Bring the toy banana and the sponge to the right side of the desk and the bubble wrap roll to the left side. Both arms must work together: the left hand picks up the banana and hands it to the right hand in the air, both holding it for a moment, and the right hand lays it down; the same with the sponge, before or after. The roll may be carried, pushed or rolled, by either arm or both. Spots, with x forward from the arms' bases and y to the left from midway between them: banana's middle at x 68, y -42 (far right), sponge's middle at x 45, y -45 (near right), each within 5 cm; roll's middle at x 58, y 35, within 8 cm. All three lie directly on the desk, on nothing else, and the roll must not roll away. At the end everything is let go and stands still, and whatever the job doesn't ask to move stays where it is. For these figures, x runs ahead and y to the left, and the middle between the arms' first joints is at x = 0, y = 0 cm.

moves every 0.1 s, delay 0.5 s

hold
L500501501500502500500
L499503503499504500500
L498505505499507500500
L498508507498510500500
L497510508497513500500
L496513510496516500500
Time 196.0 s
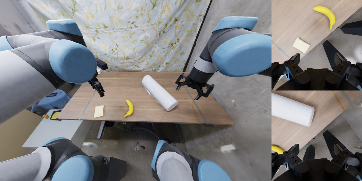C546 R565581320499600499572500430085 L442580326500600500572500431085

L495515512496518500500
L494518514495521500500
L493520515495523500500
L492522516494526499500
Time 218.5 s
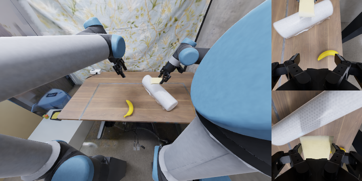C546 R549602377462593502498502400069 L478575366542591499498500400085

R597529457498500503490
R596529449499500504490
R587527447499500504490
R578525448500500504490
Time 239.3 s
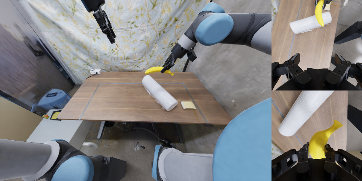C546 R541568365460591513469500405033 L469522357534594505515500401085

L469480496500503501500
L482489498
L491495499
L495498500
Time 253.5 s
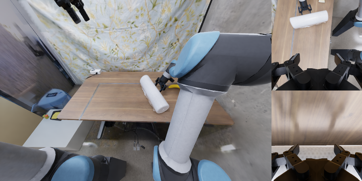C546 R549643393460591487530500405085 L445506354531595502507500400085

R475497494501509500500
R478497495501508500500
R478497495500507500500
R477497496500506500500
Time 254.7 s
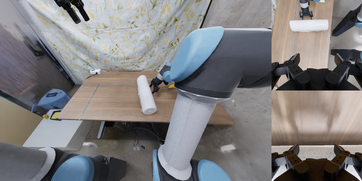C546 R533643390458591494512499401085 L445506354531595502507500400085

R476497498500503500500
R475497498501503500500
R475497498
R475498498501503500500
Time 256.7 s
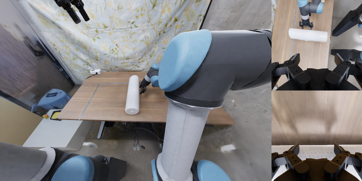C546 R504643388458591500499499400085 L445506354531595502507500400085

R475499502
R478499501
R478499501
R477499502
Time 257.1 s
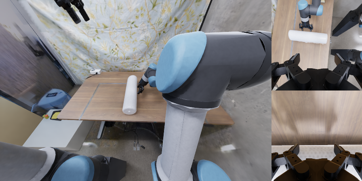C546 R500643388458591500498499400085 L445506354531595502507500400085

R476499502
R475499502
R475499502
R475499502
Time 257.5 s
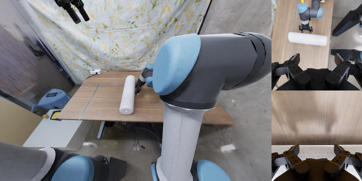C546 R493643388458591501498500400085 L445506354531595502507500400085

R475499502
R478499502500501500500
R478499501
R478499501
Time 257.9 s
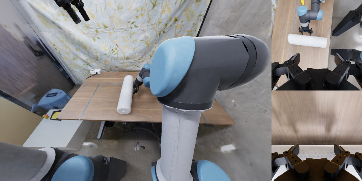C546 R488643388458591501498500400085 L445506354531595502507500400085

R477499502
R476499502
R475499502
R474499502
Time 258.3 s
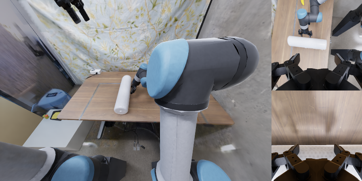C546 R482643389458591501497500400085 L445506354531595502507500400085

R474499502
R477499502
R478499502
R478499502
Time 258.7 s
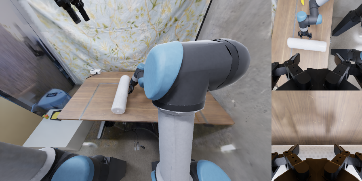C546 R477643389458591501497500400085 L445506354531595502507500400085

R477499502
R475499502
R475499501
R474499501
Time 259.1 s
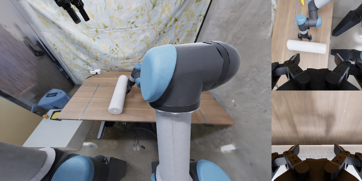C546 R471643389458591501497499400085 L445506354531595502507500400085

R474499501
R478499502
R478499502
R478499502
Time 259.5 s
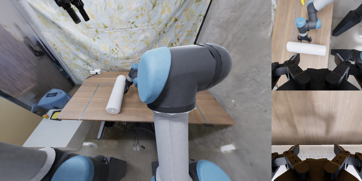C546 R465643389458591501497500400085 L445506354531595502507500400085

R476499502
R475499502
R475499501
R475500501
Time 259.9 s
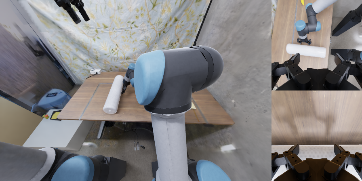C546 R459643389458591501497500400085 L445506354531595502507500400085

R475500501
R478500501
R478500501
R477500501
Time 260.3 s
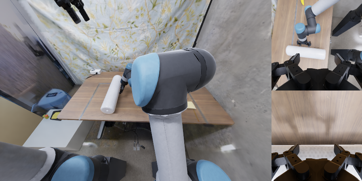C546 R454643390458591501497500400085 L445506354531595502507500400085

R476499501
R475499501
R475499501
R475500501
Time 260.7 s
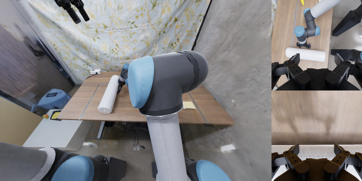C546 R449643390458591501497500400085 L445506354531595502507500400085

R475500501
R478500501
R490494500
R501489500
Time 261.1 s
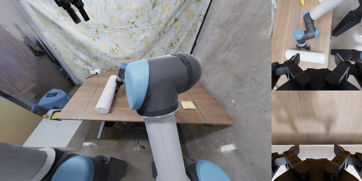C546 R443643390458591501497500400085 L445506354531595502507500400085

R517473499
R529457499
R537444499
R541435499
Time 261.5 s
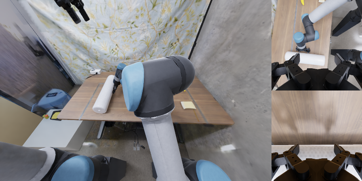C546 R437643390458591501497500400085 L445506354531595502507500400085

R541434499
R540435498
R530450499
R521466499
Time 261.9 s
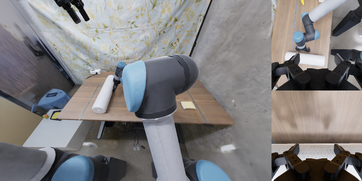C546 R439638390458591501497500400085 L445506354531595502507500400085

R513479499
R508488499
R505493500
R503495500
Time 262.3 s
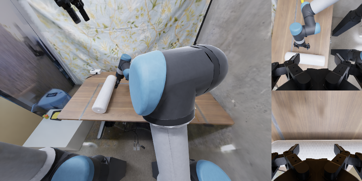C546 R449623390458591501497500400085 L445506354531595502507500400085

R502497500
R501498500
hold
hold
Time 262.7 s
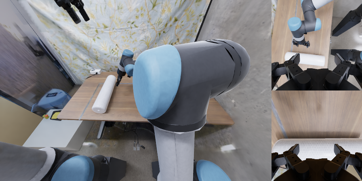C546 R452617390458591501497500400085 L445506354531595502507500400085

hold
hold
hold
hold
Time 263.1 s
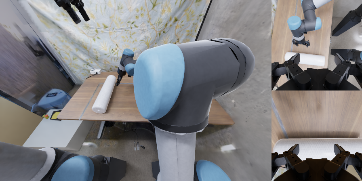C546 R453616390458591501497500400085 L445506354531595502507500400085

hold
hold
hold
hold
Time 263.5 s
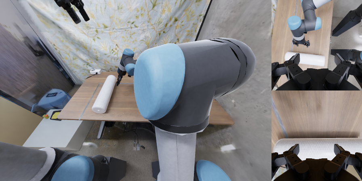C546 R453616390458591501497500400085 L445506354531595502507500400085

hold
hold
hold
hold
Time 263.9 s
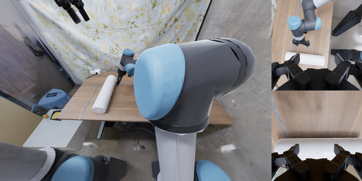C546 R453616390458591501497500400085 L445506354531595502507500400085

done
